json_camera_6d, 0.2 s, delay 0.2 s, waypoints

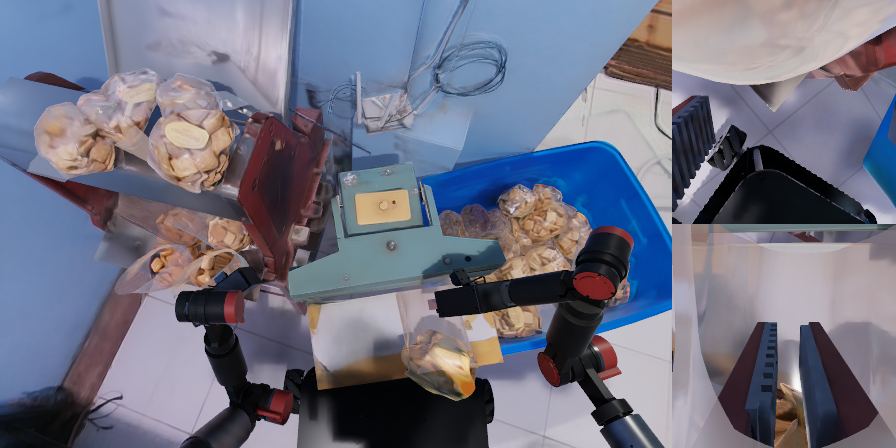R 193 152 764, -49 26 83, 86 -2 51, 8. L -222 157 948, 7 7 99, 80 -60 -1, 70. Camera 895, -3 -35 -94
{"right": {"position": [0.193, 0.152, 0.764], "rotation": [-0.153, -0.965, 0.214, 0.858, -0.023, 0.513], "gripper": 0.008}, "left": {"position": [-0.222, 0.157, 0.948], "rotation": [-0.597, -0.796, 0.104, 0.799, -0.601, -0.014], "gripper": 0.070}}

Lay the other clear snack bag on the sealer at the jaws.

{"right": {"position": [0.194, 0.153, 0.773], "rotation": [-0.153, -0.964, 0.219, 0.857, -0.018, 0.515], "gripper": 0.003}, "left": {"position": [-0.222, 0.157, 0.948], "rotation": [-0.596, -0.796, 0.104, 0.799, -0.601, -0.014], "gripper": 0.070}}
